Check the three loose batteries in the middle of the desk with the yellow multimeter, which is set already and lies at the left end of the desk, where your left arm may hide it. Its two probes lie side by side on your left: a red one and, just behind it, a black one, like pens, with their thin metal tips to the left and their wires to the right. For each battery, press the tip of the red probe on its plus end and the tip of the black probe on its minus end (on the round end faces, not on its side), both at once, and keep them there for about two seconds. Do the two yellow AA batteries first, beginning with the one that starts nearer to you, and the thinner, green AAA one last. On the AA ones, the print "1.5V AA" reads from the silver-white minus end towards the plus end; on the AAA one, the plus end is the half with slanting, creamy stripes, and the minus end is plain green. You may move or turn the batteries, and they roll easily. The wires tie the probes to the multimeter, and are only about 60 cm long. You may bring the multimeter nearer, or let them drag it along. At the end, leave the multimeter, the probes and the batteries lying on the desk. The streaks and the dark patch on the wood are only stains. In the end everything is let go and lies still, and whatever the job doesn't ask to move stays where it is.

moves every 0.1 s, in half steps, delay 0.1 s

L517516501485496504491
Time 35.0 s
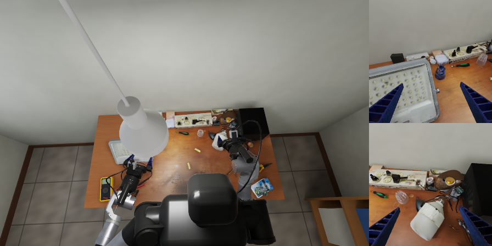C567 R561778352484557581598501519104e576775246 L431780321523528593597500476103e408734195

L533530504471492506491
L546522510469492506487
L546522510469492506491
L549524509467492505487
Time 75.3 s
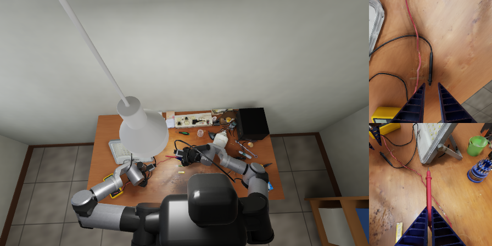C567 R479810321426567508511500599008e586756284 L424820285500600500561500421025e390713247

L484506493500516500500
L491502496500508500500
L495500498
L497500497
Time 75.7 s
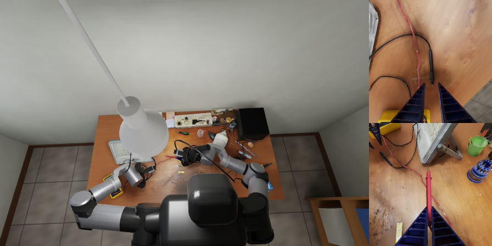C567 R479810321426567508511500599008e586756284 L423821284501600500553500415025e390712246

L497500497
L497500497
L497500497
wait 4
L514518502500496500500
L527534503500494500500
L523526502
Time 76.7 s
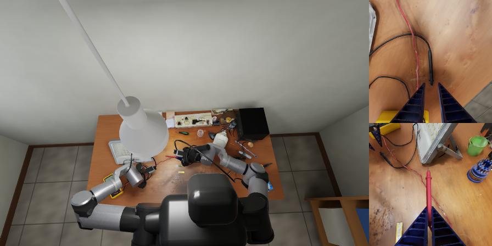C567 R479810321426567508511500599008e586756284 L425824284500600500555500417025e390715246

L511524505500496500500
L506528507
L506524505
L499520506
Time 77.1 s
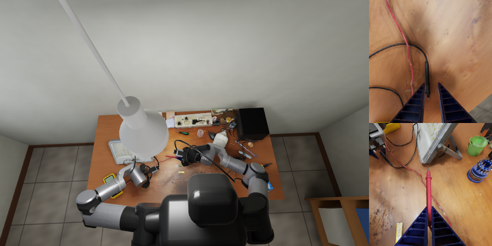C567 R479810321426567508511500599008e586756284 L427828284501600500557500418025e391721247

L496518509
L497516507
L499512508
L499512506
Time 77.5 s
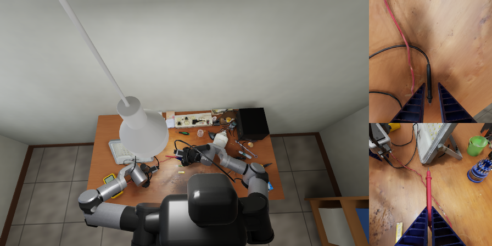C567 R479810321426567508511500599008e586756284 L426832285500600500557500418025e392724248

L497512507
L497510507
L499508506
L503510503
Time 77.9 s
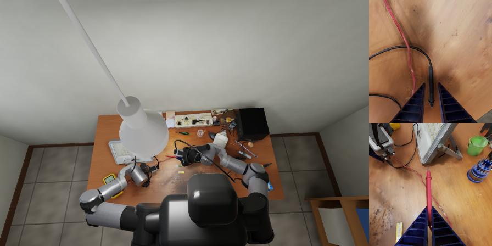C567 R479810321426567508511500599008e586756284 L426834286500600500557500418025e393725248

L501506503
hold
L499502502500500500474
L501502503500500500474
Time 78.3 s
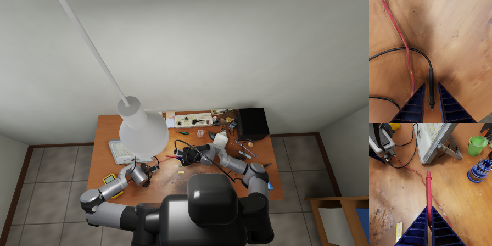C567 R479810321426567508511500599008e586756284 L426834286500600500557500418019e393726248

L501500503500498500487
L501500503500498500492
L500500500500500500492
L502500501500500500492
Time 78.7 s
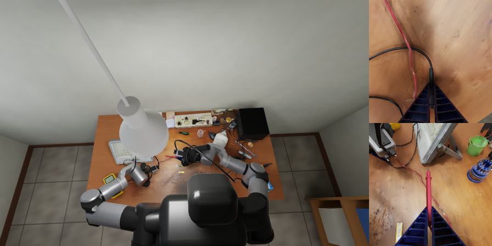C567 R479810321426567508511500599008e586756284 L426834286500600500557500418009e393726248

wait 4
L510486502503484499492
L520470505504468495492
L520472505504466495492
L518482504501464498492
L520490500500464500492
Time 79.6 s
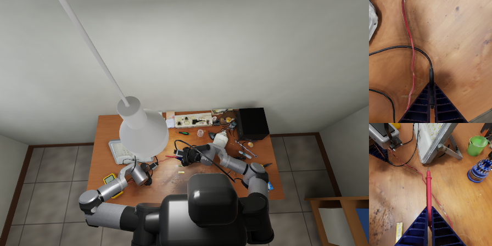C567 R479810321426567508511500599008e586756284 L430830288502600502577500436009e392726247

L523492504501464498492
L519496502501464498492
L517498501503464499492
R516506503499498497493 L519498502502464501492
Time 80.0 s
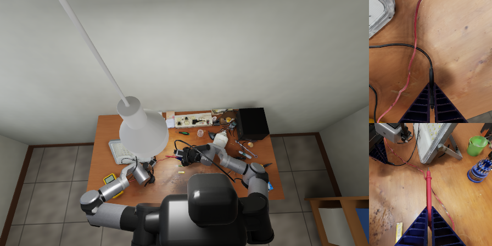C567 R479810321426567508511500599008e587756284 L433829288502600504590500456009e393728247

R531514503501496494493 L519498502500464500492
R541518506501496492493 L520498505500464500492
R539516502499496493493 L518498504500464500492
R537516501499498493493 L519498502501466498492
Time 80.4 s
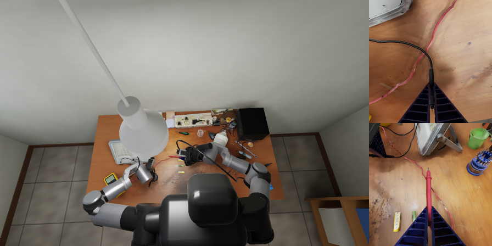C567 R485813322428570506508500600008e589754284 L437829289501600505599500483009e395732247

R539516502500498491493 L517500501502464501492
R538516500500496491493 L517500501502464501492e512530492
R537516501499496493493 L521498503501464498492
R538516504499496493493 L519498502500462500492
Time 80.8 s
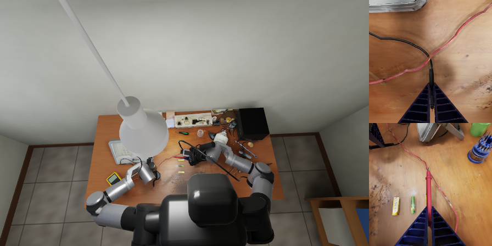C567 R494816322433574504506500600008e593752284 L441829290500600506599500514009e397738247

R540518505500496491493 L517498501502464501492
R539516502501496492493 L519498502502464501492
R539516502501498492493 L519500502500464500492
R536516499499498493493 L519498506500464500492
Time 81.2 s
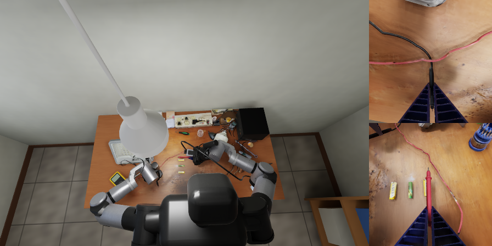C567 R501819323437577503504500600008e596751284 L444829290498600506592500538009e399742246

R534516498499496493493 L517498512502464501492
R533518500501496494493 L515498520502464501492
R531518499500498496493e508506488 L516500523502464501492
R528518497499498497493e506508487 L514498533503462503492
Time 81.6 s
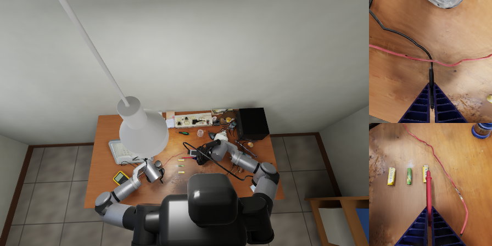C567 R508823323440580501501499600008e599750283 L449829293496600506579500562009e404748248

R522516499499500497493 L517498536501462503492
R521514498 L518498543503464503492
R520516496 L514500546503464503492
R515516496 L516498547501462503492
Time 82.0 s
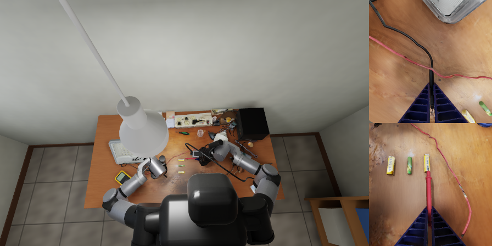C567 R512826322442581500501500600008e600751281 L452829300492600506559500581009e410754253

R513516495 L513498548503462503492e529504548
R508508497 L515498549503464503492e525498551
R503504497 L516500547500464504492
L510500526498478504492
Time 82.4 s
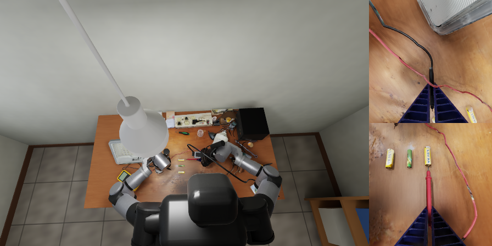C567 R515828322442581501501500600008e602751280 L456829310489599504534500594009e416756261

L507498523501482503492
L505498527501476503492e511488534
L510498531501478503492e511482538
L500498520501490503492
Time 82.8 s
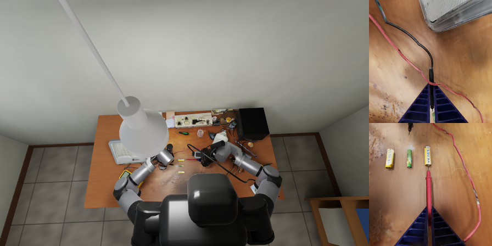C567 R515828322442581501501500600008e602751280 L459829316487599502518500598009e421756267

L503500512499490502492
L505500513499488502492
L504498515499488502492e503484523
L500498513499490502492e496478523
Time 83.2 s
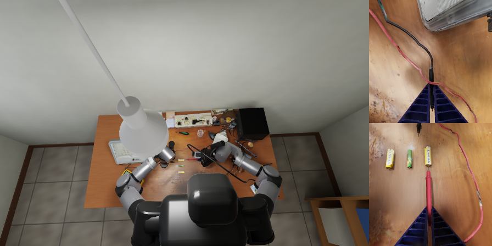C567 R515828322442581501501500600008e602751280 L460829318486599501509500600009e423755271

L498500514501492503492
L501500512502492501492
L503500512502492501492
L501498512500492500492e499484517
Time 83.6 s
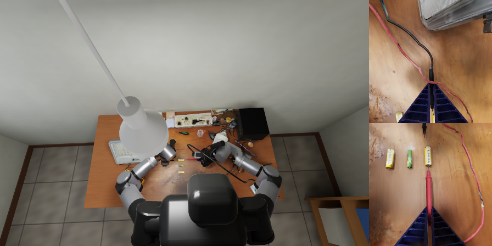C567 R515828321442581501501500600008e602751280 L461829321485599500502500600009e424752274

L499498506e496484514
L494498504
L496500500
L496500500
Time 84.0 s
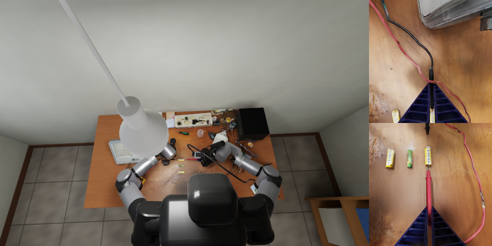C567 R515828321442581501501500600008e602751280 L461829322485599500500500600009e424751276

L496500500
hold
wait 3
R499504502 L507506499
R499508502 L514512498
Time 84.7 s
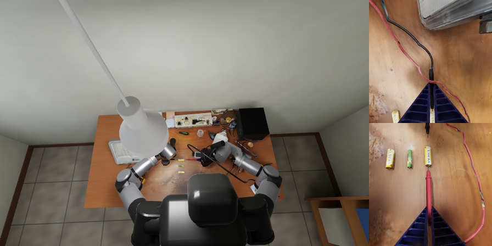C567 R515828322442581501501500600008e602752280 L461829322485599500500500600009e424751276

R499510502 L517512497
R494508499 L513508500
R490508498 L511506501e501490512
R492504499 L509504500e499486513
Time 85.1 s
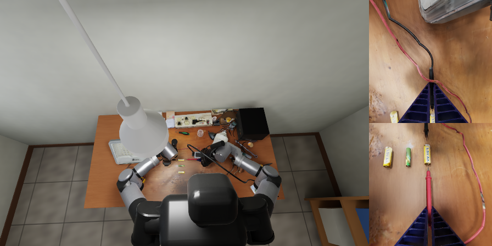C567 R514830322442581501501500600008e601752280 L464831321485599500500500600009e425752277

R491502500 L504500502
R488502501 L508500501
R487500500 L511500501
R488498501 L513500500
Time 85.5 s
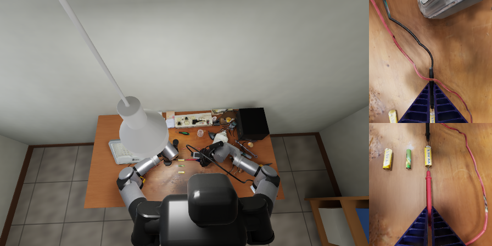C567 R513831321442581501501500600008e600753280 L464831322485599500500500600009e426750278

R493496501 L509498500
R494496499 L510498498e500492509
R494498499 L510500498e499492506
R494498499 L509498500
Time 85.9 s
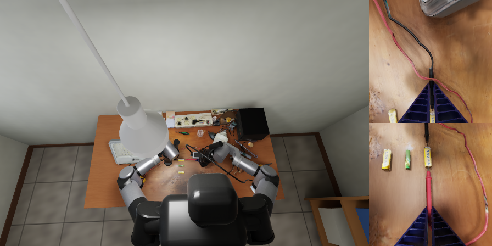C567 R513831322442582501501500600008e599753280 L464831321484599500500500600009e426750279

R494496499 L509498500
R494496499 L509498500
R496498500 L509500500
R496498500 L506500501
R496498500 L506500501
R496498500 L506500501
R496498500 L506500501
R496498498 L506500501
R496498498 L507500499
R496498498 L507500499
R496498498 L506500501
R496498498 L506500501
R496498498 L506500501
R496498498 L507500499
R496498498 L507500499
R496498498 L506500501
R496498498 L506500501
R496498498 L506500501
R496498498 L506500501
R496498498 L507500499
R496498498 L507500499
R496498498 L506500501
R496498498 L506500501
R496498498 L506500501
R496498498 L506500501
R507498499 L496500500
R520498500 L485500500
R522492499 L482492496
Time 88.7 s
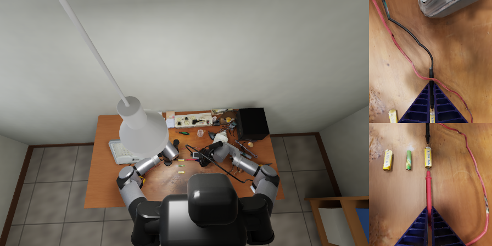C567 R512830321441581500501500600008e600753280 L464831322485599500500500600009e425749279

R522488499 L481484494
R516490474 L487488470
R515498452 L493494448
R510504439 L495500438e472494480
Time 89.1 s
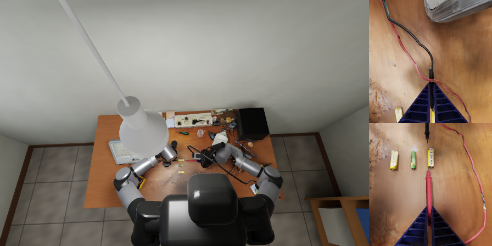C567 R515828316441581501501500600008e604752277 L463829316486599500500500600009e421748276

R509504442 L494500445e474490486
R508504453 L495502454
R509504476 L496502474
R509506480 L494502480
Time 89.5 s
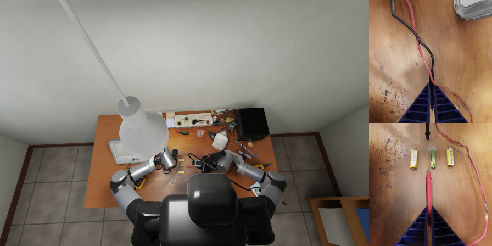C567 R514828308441581500501500600008e607753273 L464829308486599500500500600009e417748273

R511506481 L491500476
R511506476 L492502474
R510504483 L491502481e489486504
R509506484 L491500485e490484507
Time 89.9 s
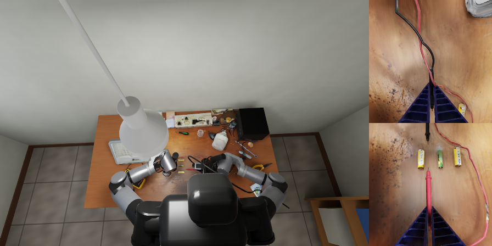C567 R514828303441581500501500600008e609753270 L464829303486599500500500600009e416748272

R510506487 L492500490
R509506489 L494500489
R509504489 L492502488
R509504489 L492502488
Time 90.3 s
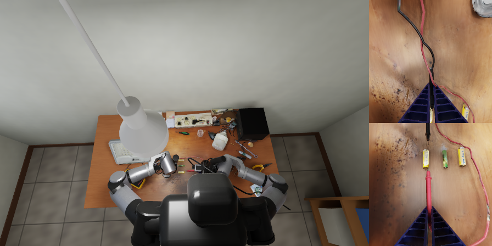C567 R514828301441581501501500600008e609753269 L464829301486599500501500600009e415746272

R512506492 L492502490
R512506497 L491500496e497488507
R511506501 L490500498e496488509
R510506502 L490500502
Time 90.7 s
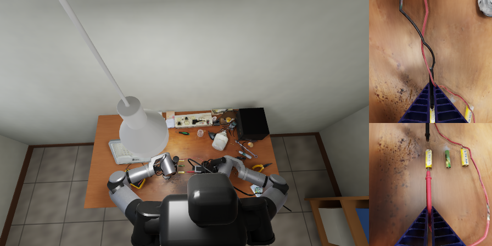C567 R514828300441581500501500600008e610753268 L464829300486599500500500600009e414746272

R510506502 L492502499
R511506501 L493502501
R508504501 L493502501
R504504500 L494500499
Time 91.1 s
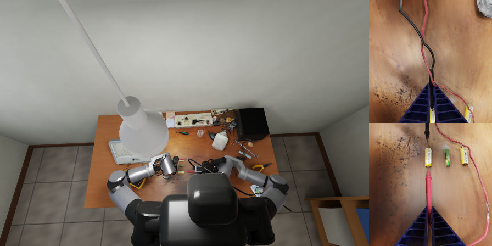C567 R515828300441581501501500600008e610753268 L464829300486599500501500600009e414745272

L496500500
hold
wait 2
R500506500 L501508503
R498512499 L503514503
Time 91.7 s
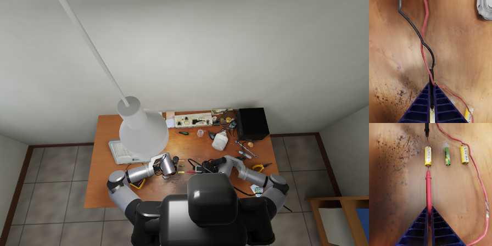C567 R516829300442581501501500600008e610753268 L463829300485599500500500600009e414745272

R496508498 L504510502
R491504500 L507506499
R488504501 L510508498
R491502500 L510506498
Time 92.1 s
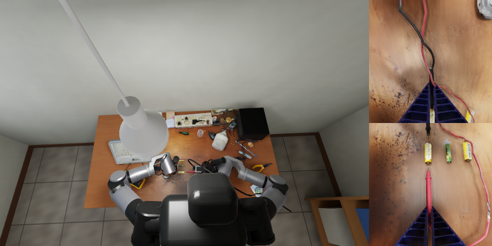C567 R516831300442582500501500600008e609754268 L463831300485599500500500600009e415746272

R488500501 L509502500
R486498502 L511502501
R486496502 L511500501
R488496501 L510500498e505494513
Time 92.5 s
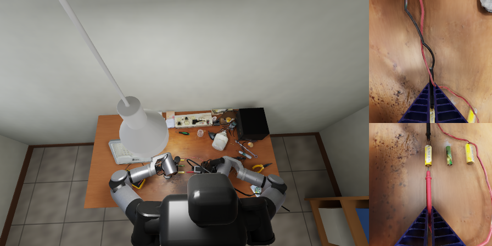C567 R514831300442581501501500600008e608755268 L465831300485599500500500600009e416746273

R491498500 L507500499e504492511
R491498500 L507500499
R493496501 L507500499
R494496499 L507500499
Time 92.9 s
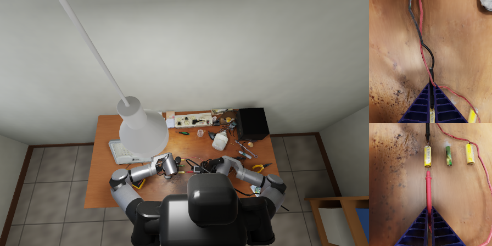C567 R514831300442582501501500600008e607755269 L465831300484599500500500600009e416746274

R494496499 L507500499
R494496499 L507500499
R494496499 L507500499
R494496499 L504500500
R494496499 L504500500
R494496499 L504500500
R496496500 L504500500
R496496500 L504500500
R496498500 L504500500
R496498500 L504500500
R496498500 L504500500
R496498500 L504500500
R496498500 L504500500
R496498500 L504500500
R496498500 L504500500
R496498500 L504500500
R496498500 L504500500
R496498500 L504500500
R496498500 L504500500
R496498500 L504500500
R496498500 L504500500
R497498501 L504500500
R497498501 L504500500
R496498500 L505500498
R496498500 L505500498
R508498501 L494498499
R520498500 L482498501
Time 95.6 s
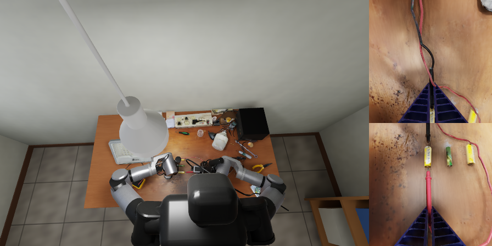C567 R513831300442581500501500600008e608755269 L465831300484599500500500600009e416745274

R523492504 L481492502
R522490505 L481486502
R514494522 L487488518
R512500536 L488494532
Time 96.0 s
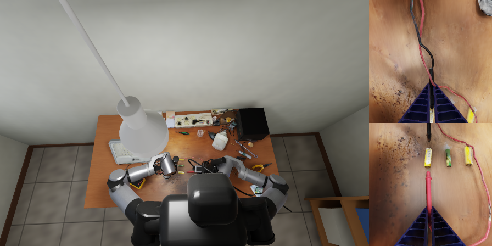C567 R515828300441580500501500600008e610753269 L464830301486599499501501600009e414744274

R513504534 L489498530
R510504526 L492498523
R509506524 L495500522
R508506526 L495500522
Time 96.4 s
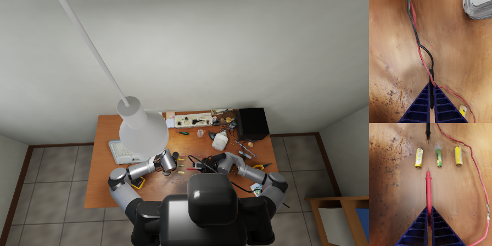C567 R515828305441581500501500600008e608753271 L463829306486599500501500600009e415743276

R509506519 L494500519
R508506517 L493500516
R509506515 L492500514
R509504515 L492500512
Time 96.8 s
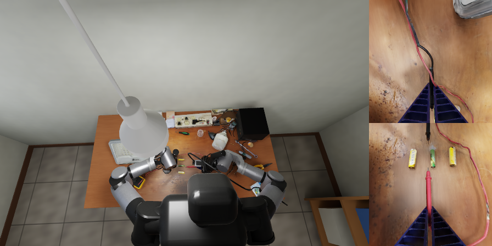C567 R515828309441581500501500600008e607752273 L464829309486599500501500600009e417743277

R509504515 L494500513
R509506513 L495500511
R509506509 L492500507
R509504504 L492498503
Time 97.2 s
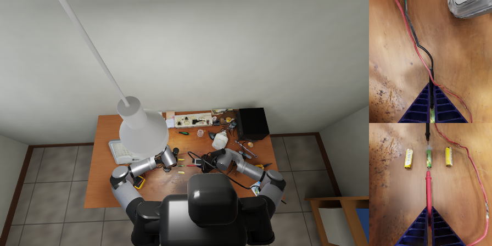C567 R515828311441581500501500600008e606752274 L464830311486599500501500600009e418743278

R509504504 L493498501
R510504502 L492498503
R510504502 L491500500
R508504501 L493500501
R505502502 L494500499
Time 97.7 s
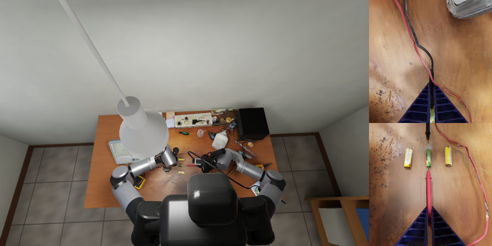C567 R515828311441581500501500600008e606752274 L464829311486599500500500600009e418743278

R505502502 L496500500
hold
hold
hold
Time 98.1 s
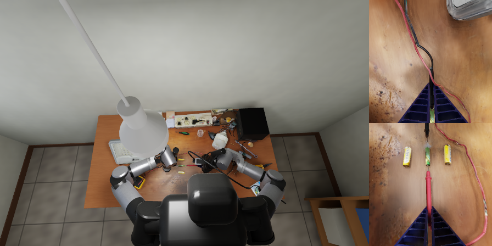C567 R515829311442581501501500600008e606752274 L463829311485599500500500600009e418743278

hold
R498506499 L500508500
R497512501 L502514501
R496510498 L505512498
R491508496 L510508498
R486508496 L512506499
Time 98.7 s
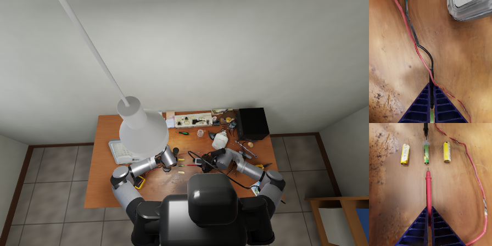C567 R516831312442581501501500600008e606753274 L463831311485599500500500600009e418744278

R488504497 L511504501
R490502498 L511502501
R487500499 L513502501
R486500498 L513500500
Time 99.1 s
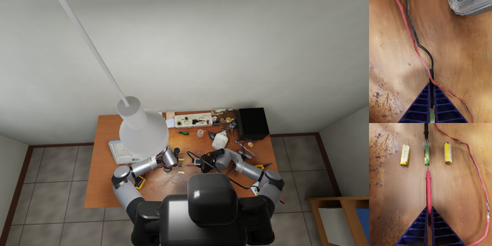C567 R514831312442581501501500600008e604754275 L465832311485599500500500600009e419744278

R486498498 L513498500
R490500498 L509500500
R493500497 L508500501
R494498495 L508500501
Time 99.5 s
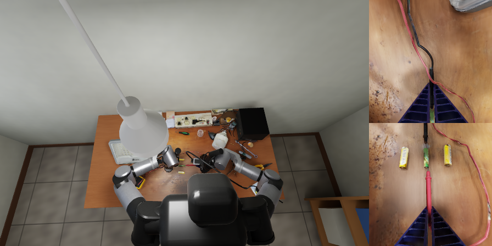C567 R513831312442582501501500600008e604754275 L465832311484599500500500600009e420745279

R494498495 L508500501
R493498497 L509500500
R495498498 L509500500
R495498498 L507500499
R495498498 L507500499
R496498498 L507500499
R496498498 L507500499
R496498498 L507500499
R496498498 L507500499
L507500499
L507500499
L507500499
L507500499
L507500499
L507500499
L507500499
L507500499
L507500499
L507500499
L507500499
L507500499
L507500499
L505500498
L505500498
L507500499
L507500499
R509498500 L494500499
R522498499 L480500500
R532502497500506513493 L476500489500514496492
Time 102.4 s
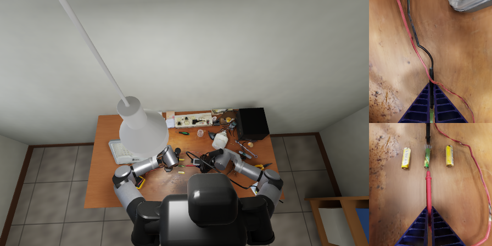C567 R513831310441581500500500600008e606754273 L465832312486599500501500600009e419744278

R538510498501514522493 L474502479500528491492
R541516492501518522493 L478504472498532490492
R535514496501516518493 L476506476497528492492
R529512498500512509493 L481504483498518495492
